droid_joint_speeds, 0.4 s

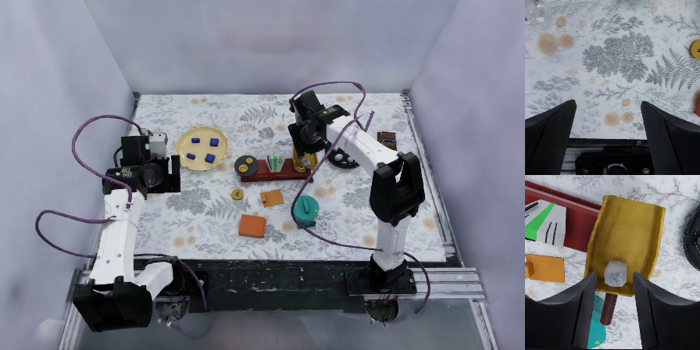R joints 28 111 96 -50 2 8, 389 -100 132, 39 16 -91, 34 -94 -2, 38. L joints 4 61 60 -55 3 4, 244 318 193, 57 0 -82, 0 -100 0, 68. Camera -174 26 968, 50 1 -87, -1 -100 -2

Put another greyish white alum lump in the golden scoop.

[-0.21, 0.10, 0.40, -0.40, 0.24, 0.69, 0.59, 0.00, 0.00, 0.00, 0.00, 0.00, 0.00, 0.25]
